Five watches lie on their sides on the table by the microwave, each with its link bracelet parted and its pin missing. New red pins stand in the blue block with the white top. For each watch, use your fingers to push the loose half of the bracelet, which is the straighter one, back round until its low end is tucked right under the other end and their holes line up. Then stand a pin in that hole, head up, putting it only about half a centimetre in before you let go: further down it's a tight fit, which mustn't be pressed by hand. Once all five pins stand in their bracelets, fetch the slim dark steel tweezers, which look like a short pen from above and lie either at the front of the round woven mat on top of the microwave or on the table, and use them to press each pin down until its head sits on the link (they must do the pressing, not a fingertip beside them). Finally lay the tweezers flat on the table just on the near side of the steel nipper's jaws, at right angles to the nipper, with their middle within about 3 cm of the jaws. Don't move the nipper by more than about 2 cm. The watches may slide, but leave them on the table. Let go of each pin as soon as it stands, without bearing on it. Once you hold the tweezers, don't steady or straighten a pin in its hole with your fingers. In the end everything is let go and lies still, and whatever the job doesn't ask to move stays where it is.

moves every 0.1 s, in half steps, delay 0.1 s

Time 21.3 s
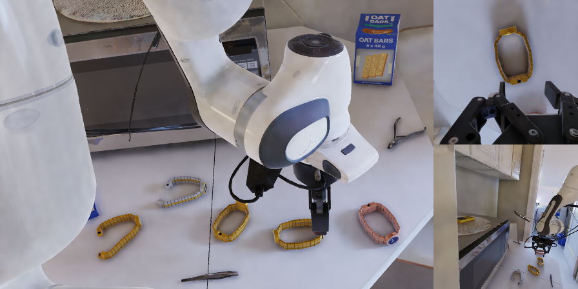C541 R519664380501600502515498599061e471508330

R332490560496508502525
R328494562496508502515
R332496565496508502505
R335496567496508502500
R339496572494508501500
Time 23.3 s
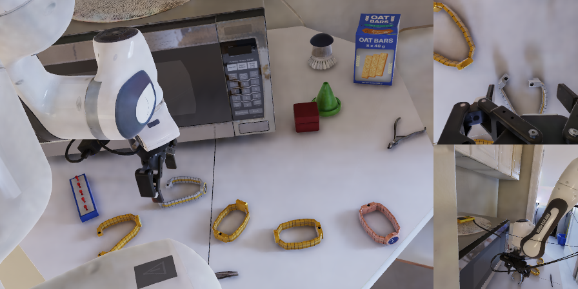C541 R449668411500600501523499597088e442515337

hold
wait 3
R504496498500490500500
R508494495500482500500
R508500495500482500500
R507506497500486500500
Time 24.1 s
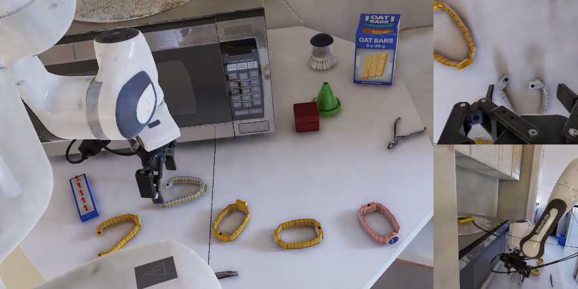C541 R449669411500600500521500598088e442515338

R507510497500490500500
R506514499501492498500
R506516499501492498500
R506516502501492498500
R507512504502494497500
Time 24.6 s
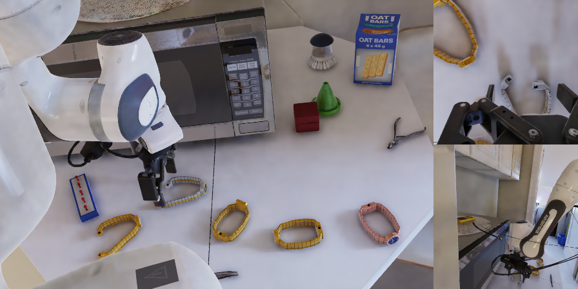C541 R449670410499600499518501598088e443516339

R507508507502494497500
R506504506504494498500
R506502506504494498500
R506502506504494498500
R506502506504494498500
R506502506504494498500
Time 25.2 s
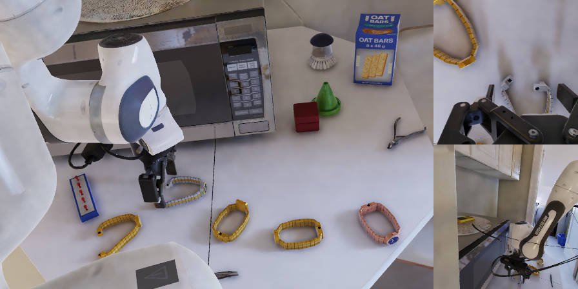C541 R449671411499600499517501598088e443516339

R505502503
R504502501
R503502499
hold
hold
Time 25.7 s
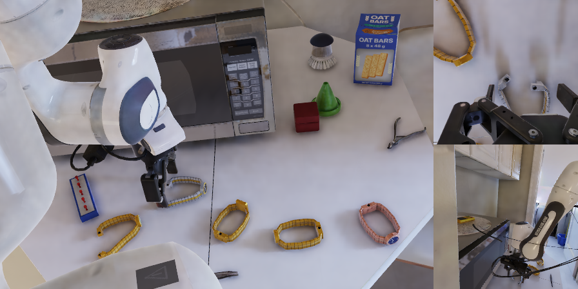C541 R450671411500600500515500599088e442517340

hold
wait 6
R501498498500502500482
R501498498500502500482
R500498500500502500468
R500498500500502500479
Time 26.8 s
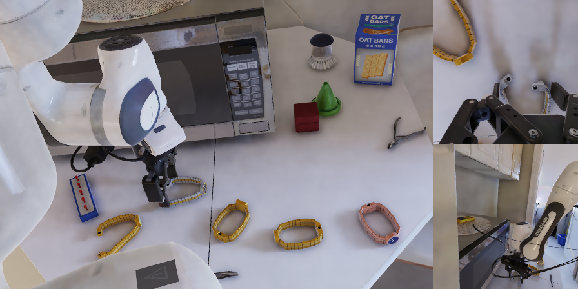C541 R450672411500600500515500599070e442517340

R500496500500502500466
R500496500500502500473
R500498500500502500483
R498498499500500500489
R498498499500500500513
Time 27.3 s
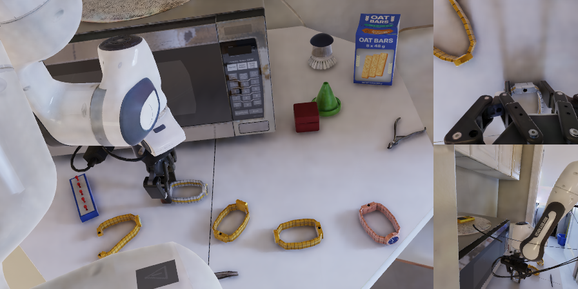C541 R450672411500600500516500599047e442517340

R498498499500500500513
R498498499500500500513
R498498499500500500505
R498498499
R498498499
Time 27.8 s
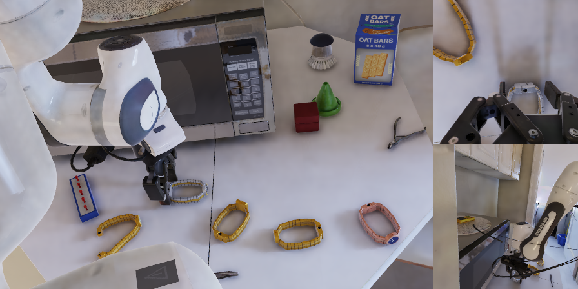C541 R450671411500600500516500599060e442516339

R499486497
R501474498
R501458498
R501446496
R474450471496486502527
R448456445494470501527
R409472409494458501524
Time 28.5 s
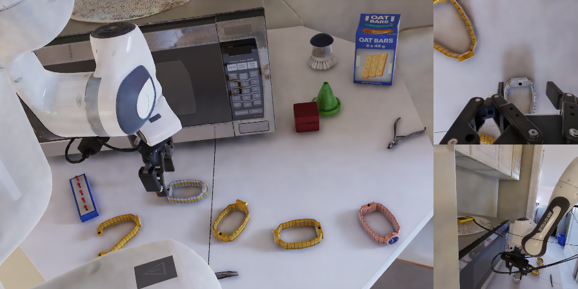C541 R449665411501600502513498599068e442513335

R383484383494450501515
R372498374496448502505
R373508377499446502500
R404524402502446501500
R432536429502446501500
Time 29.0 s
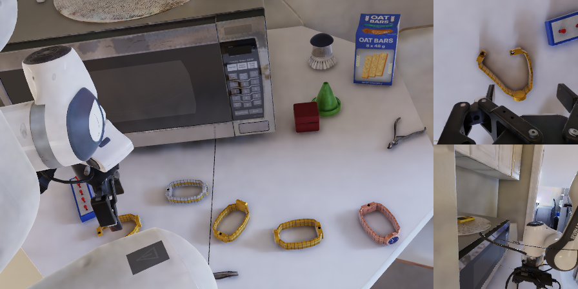C541 R426664391501600499484501599088e439507325

R469530463502460501500
R492520490502476501500
R505514508502486501500
R507512512502492501500
R507512512
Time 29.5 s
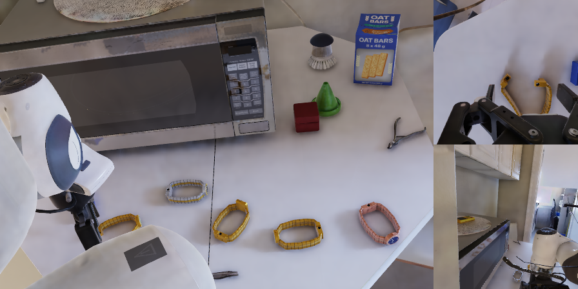C541 R420667383500600500466500594088e436507324

R505512510
R503510509
R500508507
R497506508
R496502507
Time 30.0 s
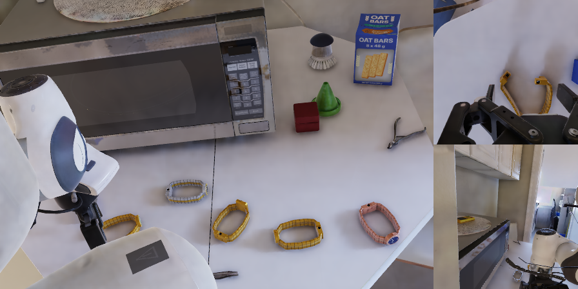C541 R421668384500600500464500593088e437507325

R496502507
R498500503
hold
hold
hold
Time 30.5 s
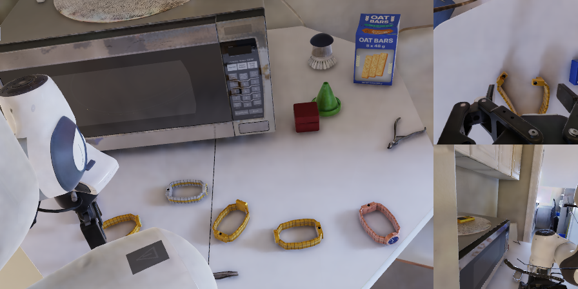C541 R420668385500600501464499593088e436508326

hold
R498504499
R498510499
R498514499
R499518502
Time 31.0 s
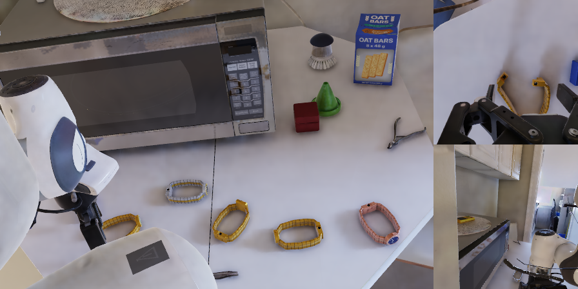C541 R420669384500600500465500594088e436508326

R501518503
R502516504
R502512504
R499506504
R499504504
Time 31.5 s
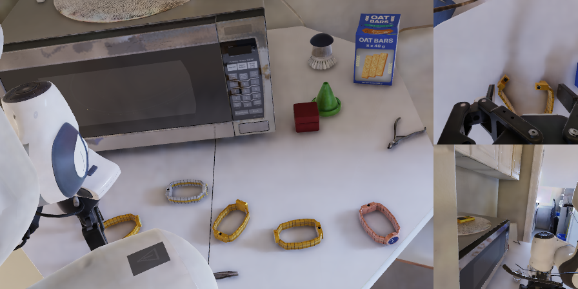C541 R420671384500600500465500594088e435510328

R499502504
hold
hold
hold
hold
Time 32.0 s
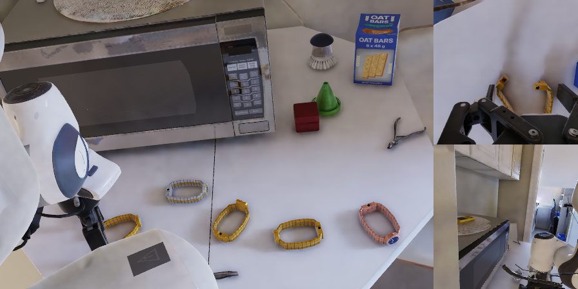C541 R420671385500600500465500594088e435510328

hold
R500498500500500500482
R500498500500500500482
R500498500500500500469
R500500500500500500479
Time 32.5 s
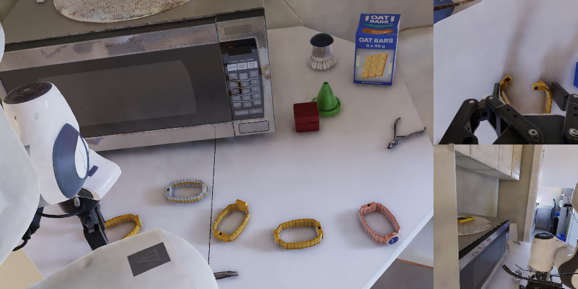C541 R420671385500600500465500594069e435510328

R501498498498500499467
R501498498498500499473
R501500498498500499483
R501500496498500499490
R501500496498500499514
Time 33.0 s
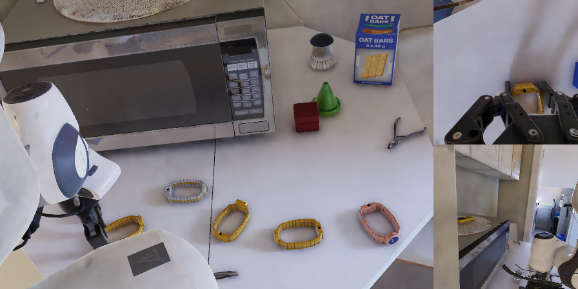C541 R420671385500600501465499593046e435510328

R501500496498500499514
R501500496498500499514
R501500496498500499505
R501500498
R501498498
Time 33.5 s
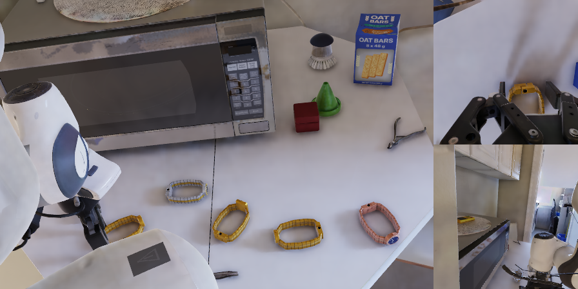C541 R420672385500600500464500593060e435510328

hold
hold
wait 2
R499486502
R499474502
R498456499
